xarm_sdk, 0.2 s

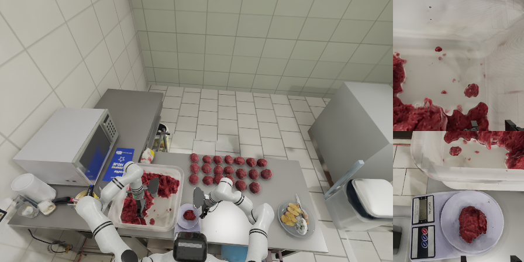R 305 -39 123, 0 27 -96, 100 2 1, 66. L 268 288 132, -25 0 -97, -97 0 25, 44. Camera -41 -12 1200, 65 3 -76, 7 -100 2
right.set_servo_cartesian([304.8, -38.7, 123.4, 179.6, -15.9, 91.1])
right.set_gripper_position(850)
left.set_servo_cartesian([268.0, 287.9, 131.8, 165.3, -0.3, -89.9])
left.set_gripper_position(570)

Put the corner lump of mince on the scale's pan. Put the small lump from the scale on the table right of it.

right.set_servo_cartesian([300.7, -28.3, 124.4, 179.6, -15.4, 92.0])
left.set_servo_cartesian([265.9, 305.1, 129.2, 165.0, -0.3, -89.5])
left.set_gripper_position(566)
